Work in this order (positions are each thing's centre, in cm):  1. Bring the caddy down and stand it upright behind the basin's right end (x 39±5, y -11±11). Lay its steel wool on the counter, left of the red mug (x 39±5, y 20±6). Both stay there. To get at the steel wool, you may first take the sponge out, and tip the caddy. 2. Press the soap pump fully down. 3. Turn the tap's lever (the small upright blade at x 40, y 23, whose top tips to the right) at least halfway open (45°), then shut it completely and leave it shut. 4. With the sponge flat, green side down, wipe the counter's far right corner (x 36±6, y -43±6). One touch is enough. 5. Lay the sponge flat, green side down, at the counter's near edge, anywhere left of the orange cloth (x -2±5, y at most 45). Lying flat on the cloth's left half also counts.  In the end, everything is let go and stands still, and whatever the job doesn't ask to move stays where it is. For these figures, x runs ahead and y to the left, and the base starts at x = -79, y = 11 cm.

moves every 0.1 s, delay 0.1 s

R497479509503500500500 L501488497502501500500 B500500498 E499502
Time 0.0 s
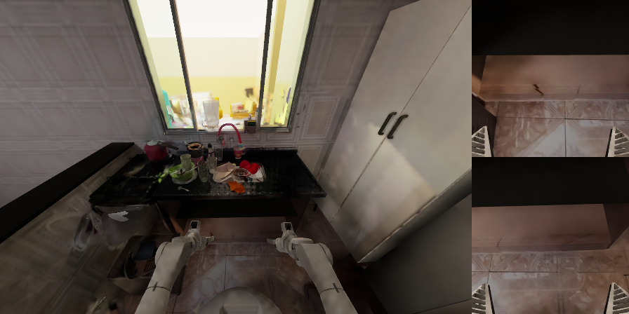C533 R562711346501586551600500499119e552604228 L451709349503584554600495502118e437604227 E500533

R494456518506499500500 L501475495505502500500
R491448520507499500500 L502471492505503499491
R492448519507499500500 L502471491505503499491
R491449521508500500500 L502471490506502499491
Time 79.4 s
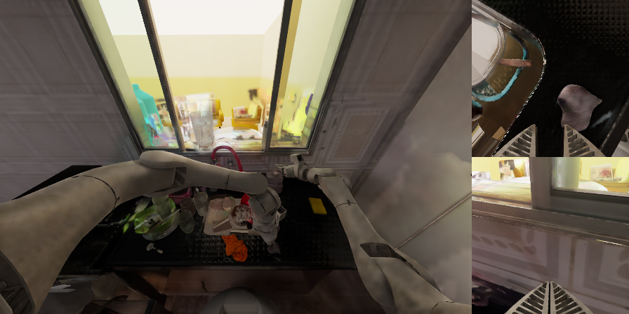C534 R567637427466542584593500538000e576601273 L536673325519597513555501416025e453546318 E500533

hold
L505502499499500501527
L509505497497500503527
L511507494496501503514
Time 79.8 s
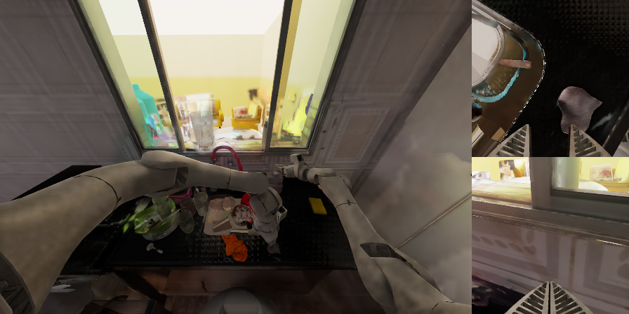C534 R567637427466542584593500538000e576601273 L538674325517598511555500417049e456546317 E500533

L511508493497502503500
L510508493497501503500e529493496
L508507493497501503500e527492495
L509503502499501502496
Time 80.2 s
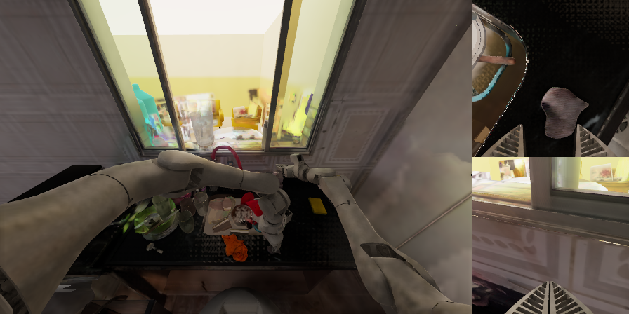C534 R567637427466542584593500538000e576601273 L542677322513599507554498416050e465545316 E500533

L505506499
L503508498
L502508498499501502500
L502508499
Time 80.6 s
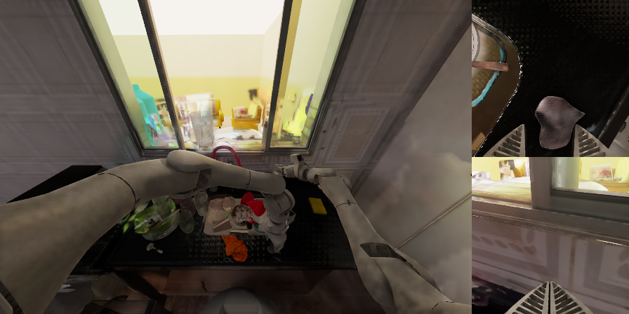C534 R567637427466542584593500538000e576601273 L544679322512599505554498416047e471545314 E500533

L501507500
L500506499
L500506499500501501500
L500506499
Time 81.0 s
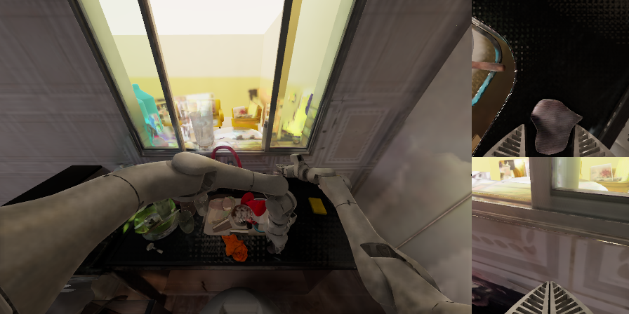C534 R567637427466542584593500538000e576601273 L545681321511599504554498416047e474546313 E500533

L500505499499501502500
L500505500
L500504501
L499504500
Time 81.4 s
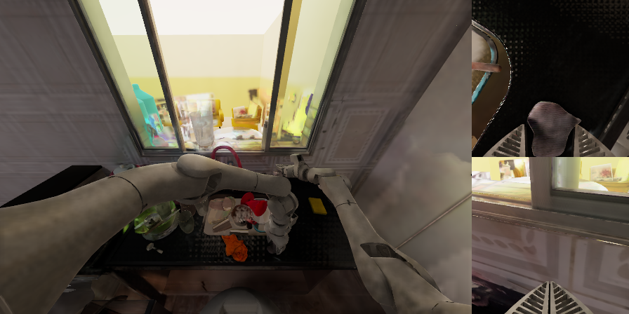C534 R567637427466542584593500538000e576601273 L546683321510599503553497416047e476546312 E500533

L498504500
L498504500
L498503501
L498503501
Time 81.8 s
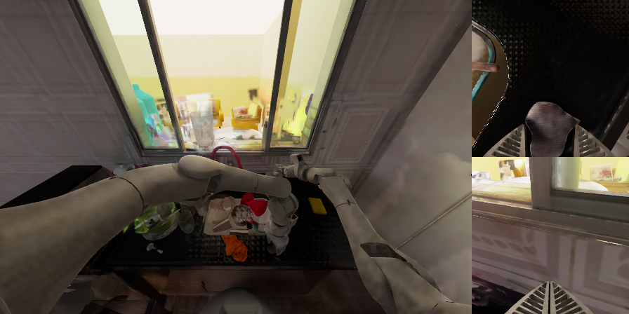C534 R567637427466542584593500538000e576601273 L546683320510599503553497415047e477547311 E500533

L498504501e499507499
L499504501e499507499
L497504500
L498504502
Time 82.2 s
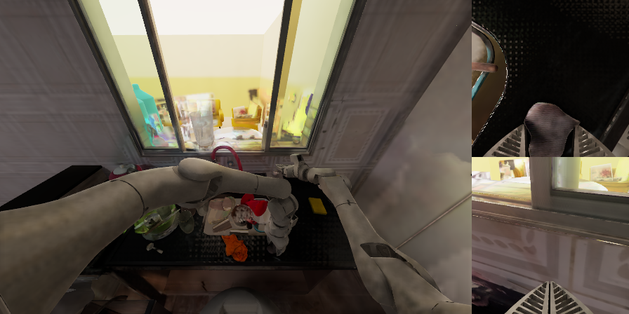C534 R567637427466542584593500538000e576601273 L546684320510599503553497415047e477548311 E500533

L498503502
L498503501
L498503500
L498504501
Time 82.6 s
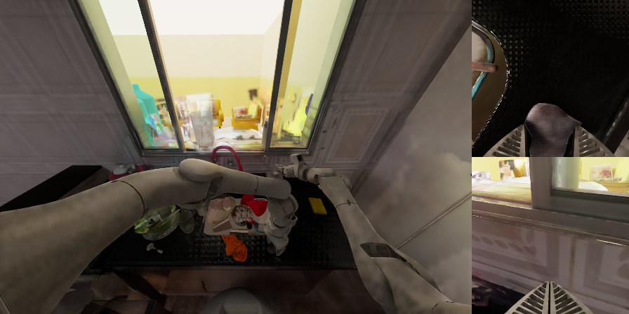C534 R567637427466542584593500538000e576601273 L546685321510599503553497415047e477549311 E500533

L498503501
L499502501
L499501501
L498501501
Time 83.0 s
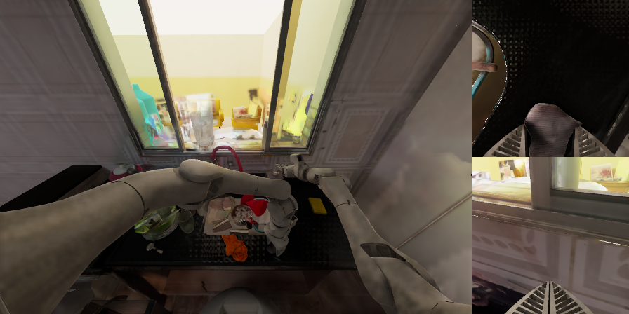C534 R567637427466542584593500538000e576601273 L546686321510599503553498415047e477549311 E500533

L498501501
L498501501
L498501501
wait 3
L500502500
L500502500
hold
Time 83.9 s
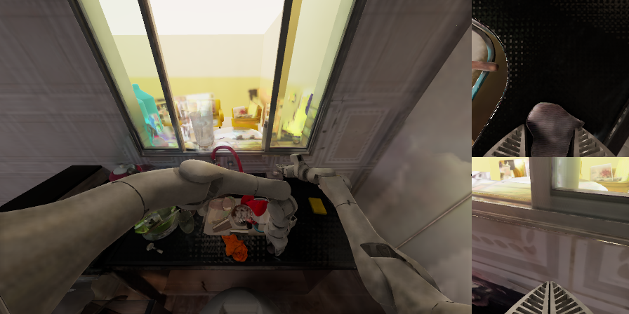C534 R567637427466542584593500538000e575601273 L545686321509600503553498415047e477549310 E500533

hold
hold
hold
L500501500
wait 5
L500501500500500500495
L500501500500500500495
L501501499500499500495
L501501498500499500495
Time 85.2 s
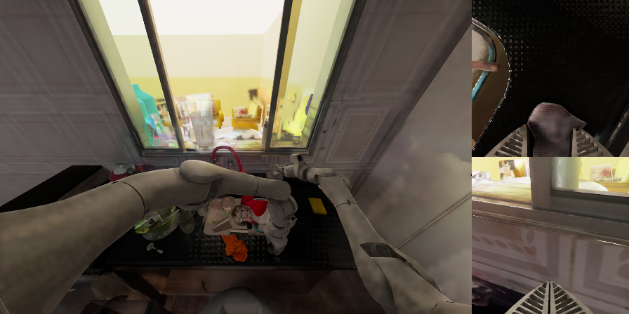C534 R567637427466542584593500538000e576601273 L545686321509600504553498415041e477549310 E500533

L501501499500500500495
L500501500500500500495
L500501500500500500495
L500500500500500500495
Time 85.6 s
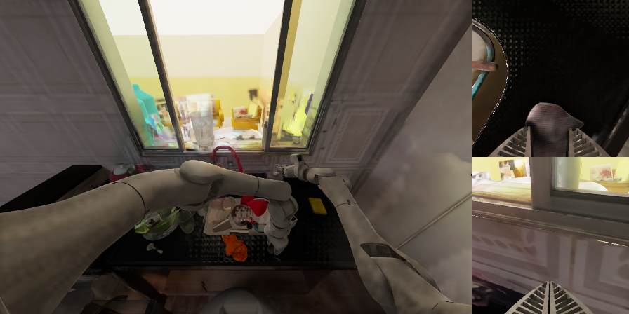C534 R567637427466542584593500538000e576601273 L545686321509600504553498415034e478549310 E500533

L500500500500500500495
L500499500500499500495
L500499500500499500495
L501499499499500499495
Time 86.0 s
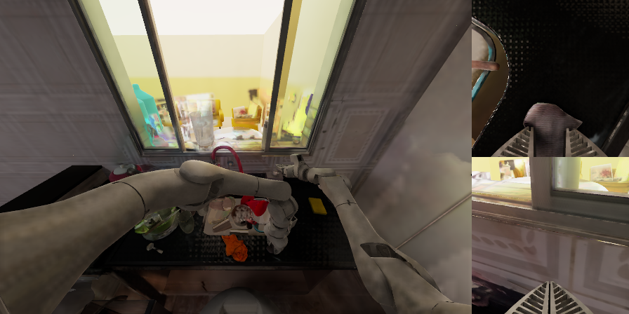C534 R567637427466542584593500538000e576601273 L545686321508600504553499415028e478549310 E500533

L502499499499500499495
L501499499500500500495
L501499499500500500495
L501499499500500500495
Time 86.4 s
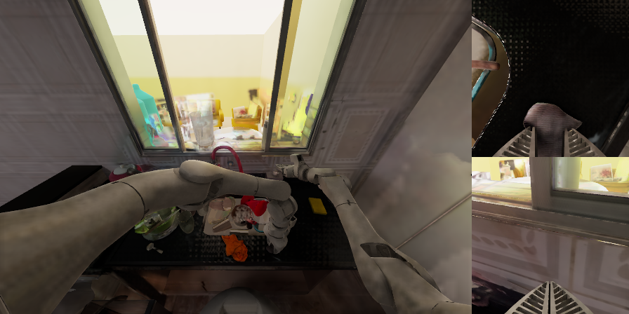C534 R567637427466542584593500538000e576601273 L545686321509600504553499415025e477549310 E500533

L501500499499500499509
hold
hold
hold
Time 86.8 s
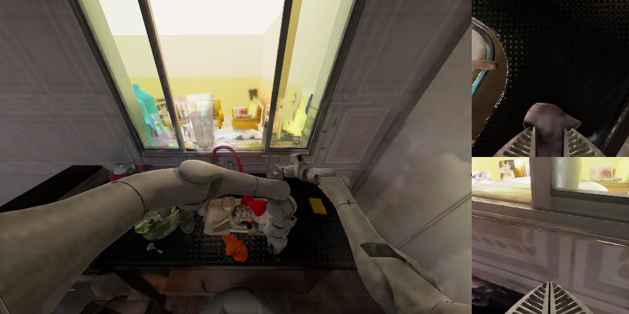C534 R567637427466542584593500538000e576601273 L545686321509600503553498415025e477549311 E500533

hold
L501499501
L501498501
L500498501
L500498501
L500498501
L500497500
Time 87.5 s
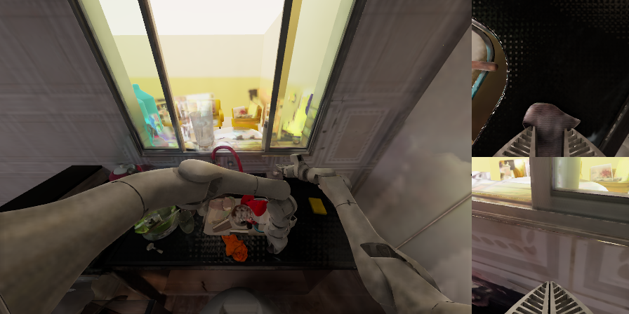C534 R567637427466542584593500538000e576601273 L545686321510599503553498415025e477549311 E500533

L500498500
hold
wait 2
L499500500500499501514
L499501499500499501508
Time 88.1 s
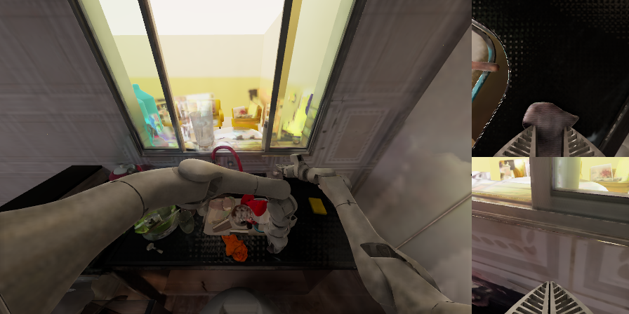C534 R567637427466542584593500538000e576601273 L545685321509600503553498415031e477549311 E500533

L500502499
L500503499
L500503498
L499503499
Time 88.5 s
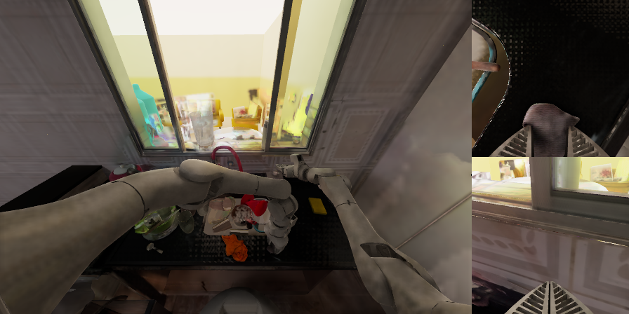C534 R567637427466542584593500538000e576601273 L545685321509600503554498416033e477549310 E500533

L498502500
L498502500
L498502500
L499502500
L499502500
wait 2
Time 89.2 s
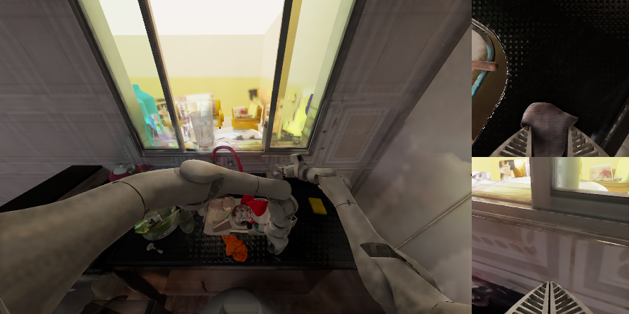C534 R567637427466542584593500538000e576601273 L545686321509600503554498416033e478549310 E500533

L499500501500500500495
L500500501500500500495
L500500500500500500495
L500500500500500500495
L500500499500500500495
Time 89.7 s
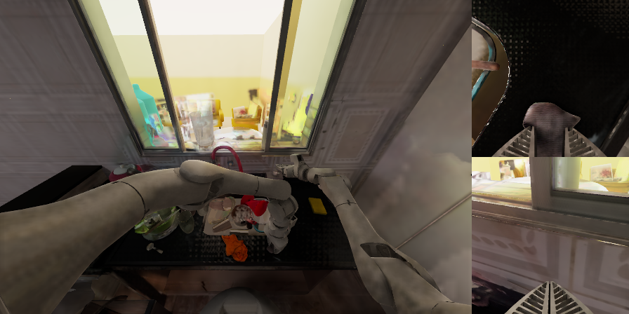C534 R567637427466542584593500538000e576601273 L545686321509600504554498416026e477549310 E500533

L500500499500500500495
L500500500500500499495
L500500500500500499495
L500500500500500500495
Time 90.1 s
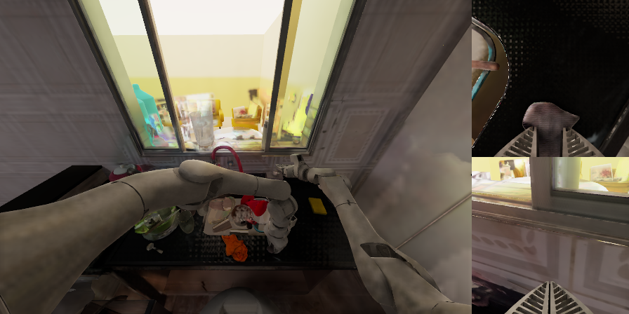C534 R567637427466542584593500538000e576601273 L545686321509599504553498415021e477549311 E500533

L501500500500500500495
L501500500500500500495
L500500500500500500495
L500500500500500500495
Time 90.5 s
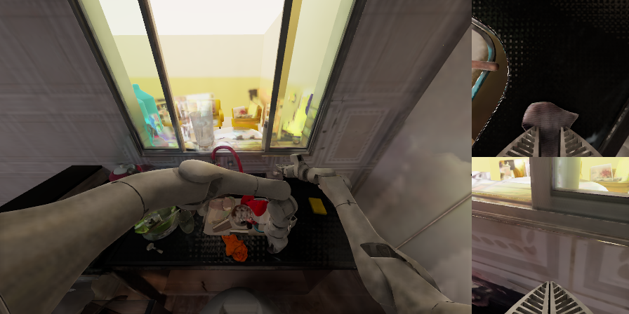C534 R567637427466542584593500538000e576601273 L545686321509599504553498415017e477549311 E500533

L500500500500500500495
L500500500500500500495
L500500500500500500495
L500500500500500500508
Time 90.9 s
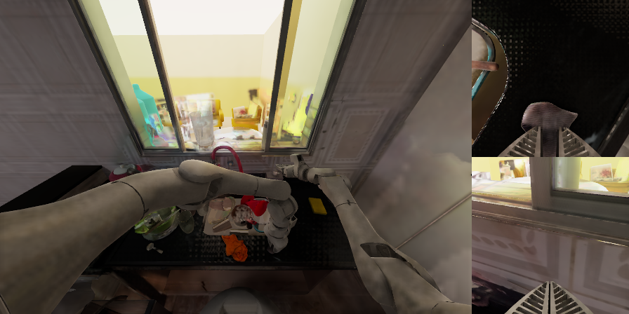C534 R567637427466542584593500538000e576601273 L545686321509599504553498415013e477549311 E500533

hold
hold
hold
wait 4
L500499500500500500531
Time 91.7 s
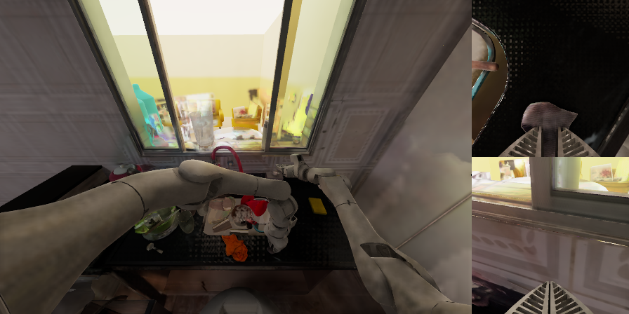C534 R567637427466542584593500538000e576601273 L545686321509599504553498415013e477549310 E500533

L500497500500500500531
L500498500498495504517
L502499500495489507500
L505500499496491505500
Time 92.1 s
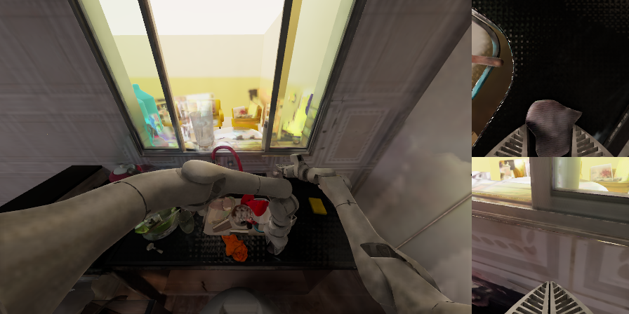C534 R567637427466542584593500538000e575601273 L544686322503600502560499420043e481549309 E500533

L505501496498497501500
L503502495
L501502497
L501502499
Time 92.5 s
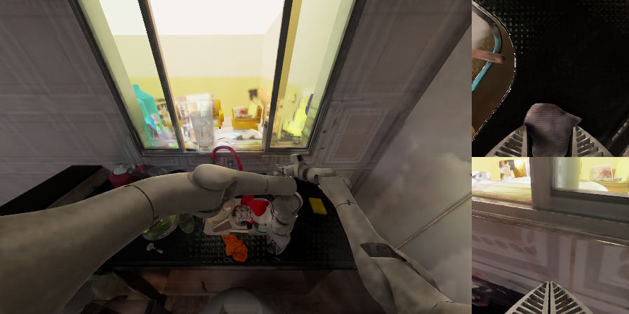C534 R567637427466542584593500538000e575601273 L545686321502600500562499421043e486549305 E500533

hold
hold
hold
hold
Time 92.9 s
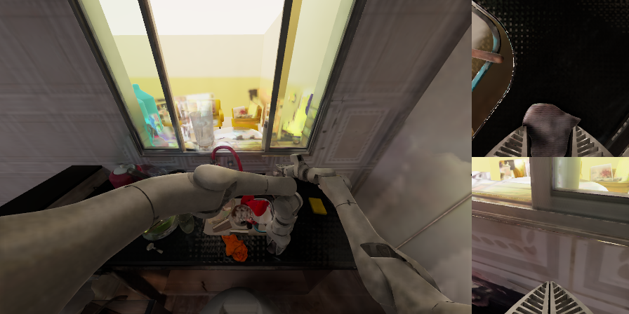C534 R567637427466542584593500538000e575601273 L545686321502600500562498421043e487549305 E500533

hold
L500501500
hold
hold
hold
hold
L500501500
L500502500
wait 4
L500501500501500501500
L500501500502500502500
hold
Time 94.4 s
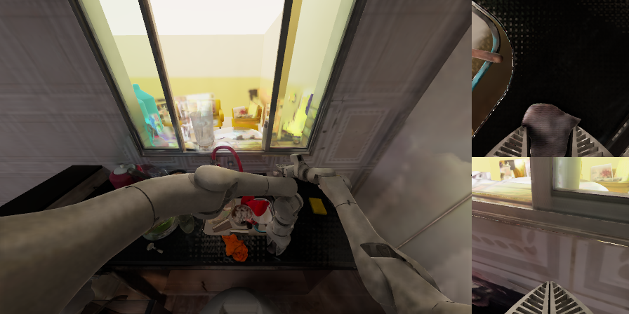C534 R567637427466542584593500538000e575601273 L545686321501600501562500421043e487550305 E500533

hold
hold
hold
L500501500499500499500
hold
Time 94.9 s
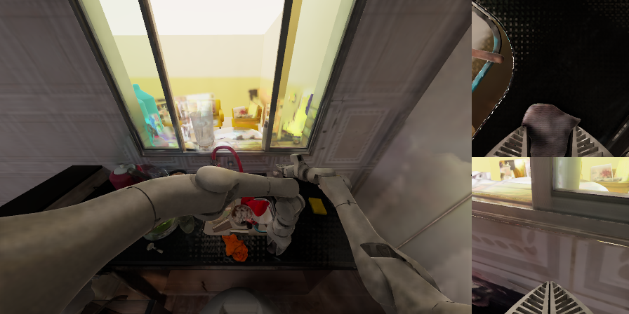C534 R567637427466542584593500538000e575601273 L545686321501600501562500421043e488550304 E500533

hold
hold
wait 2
L500501500499500499495
L500501500499500499495
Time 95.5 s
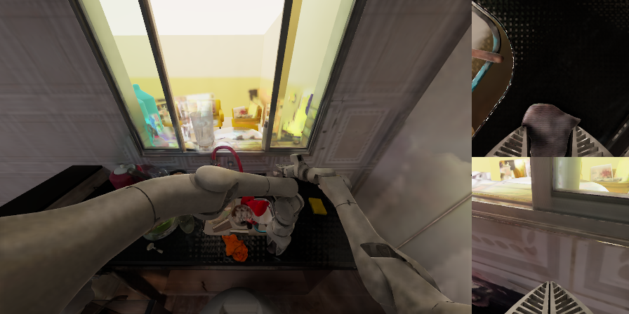C534 R567637427466542584593500538000e575601273 L546686321502600500562499421041e487550305 E500533

L499501501500500500495
L500500501500500500495
L500500501500500500495
L500501500500500500495
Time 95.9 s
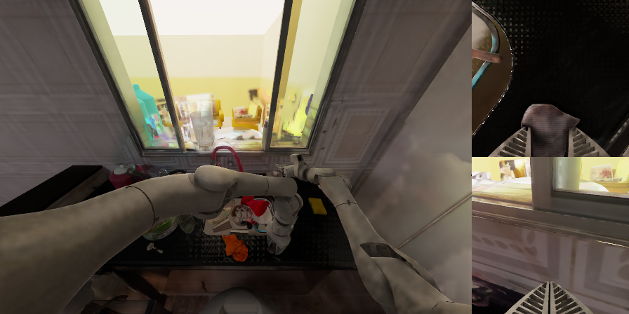C534 R567637427466542584593500538000e575601273 L546687321502600500562499421034e487550305 E500533

L499501500500500500495
L500500501500500500495
L500500500500500500495
L499500500500500500495
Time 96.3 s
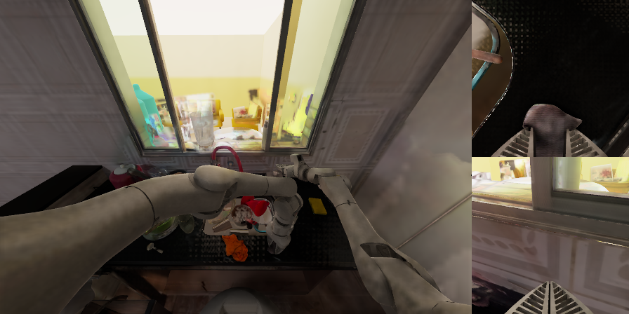C534 R567637427466542584593500538000e575601273 L546687321502600500562499421028e487550305 E500533

L500500500500500500495
L499500500500500501495
L499500500500500501495
L500500499499500500508
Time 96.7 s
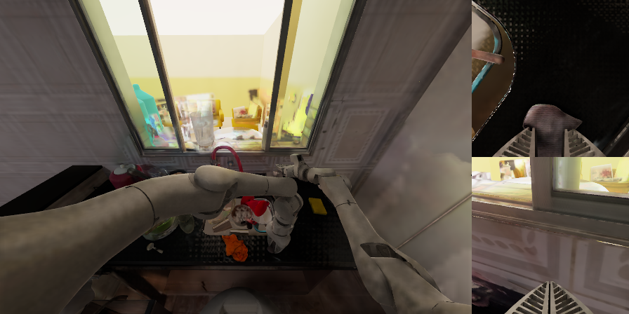C534 R567637427466542584593500538000e575601273 L546686322502600501562500421025e487550305 E500533

hold
hold
hold
hold
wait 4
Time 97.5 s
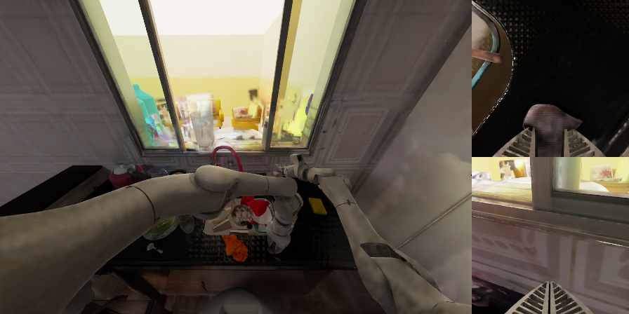C534 R567637427466542584593500538000e575601273 L546686321502600500562499421025e487549305 E500533

L500499500
L500498500
L501497499
L501496499
L501497499
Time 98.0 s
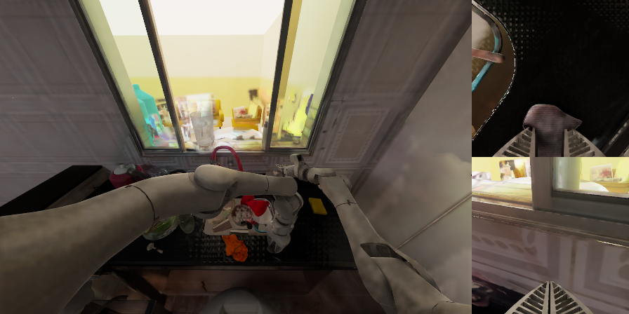C534 R567637427466542584593500538000e575601273 L545685321502600500562499421025e487549305 E500533

hold
L501500498
L501500498
L502500499
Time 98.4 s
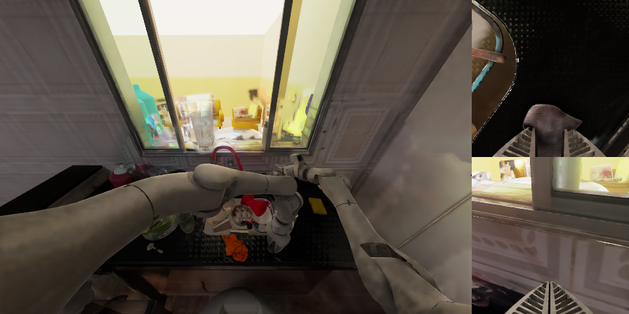C534 R567637427466542584593500538000e575601273 L545685321502600500562499421025e487549305 E500533

hold
hold
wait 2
L500493500
L500486500
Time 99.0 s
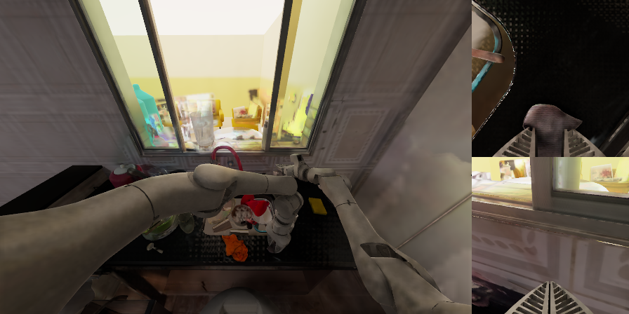C534 R567637427466542584593500538000e575601273 L546684321502600500562499421025e484548307 E500533

L491479505503498498500
L483475511506497495500
L471475519509494492500
L464475522510492490500e424477523
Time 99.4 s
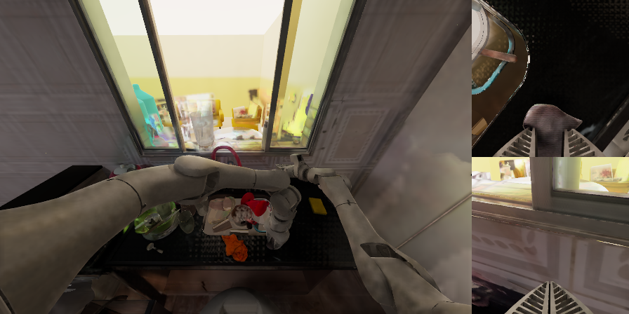C534 R567637427466542584593500538000e576601273 L541674324509599508564501423025e467545314 E500533

L461475522511491489500e428471514
L464470528512491489500
L463471527512491489500
L461474523512491490500
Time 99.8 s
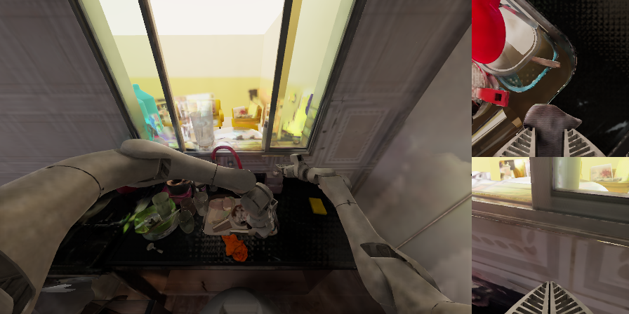C534 R567637427466542584593500538000e576601273 L527663333522594525573501431025e438537317 E500533

L461474521511491490500e441483486
L462474521511491489500e445481481
L465468527512491488500
L464470524511491489500
